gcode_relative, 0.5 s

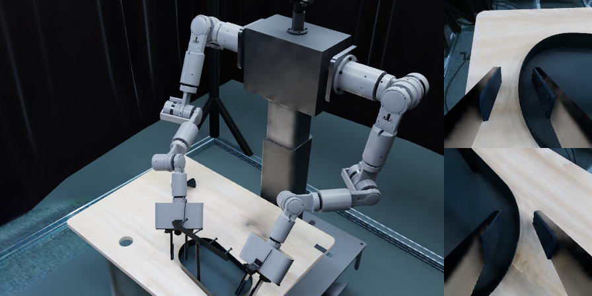R 554 -33 24, 46 41 -79, 66 -75 -1, 36. L 540 239 29, 67 -6 -74, -9 -100 -1, 36. Base. Camera 1345 862 1276, -62 -55 -56, -66 75 0

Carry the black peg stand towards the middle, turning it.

T1 G91 G1 X0.3 Y1.3 Z1.7 A0.3 B0.2 C-0.1 S33.5
T2 G91 G1 X-37.7 Y-1.6 Z-7.6 A-1.1 B-6.9 C27.7 S34.2
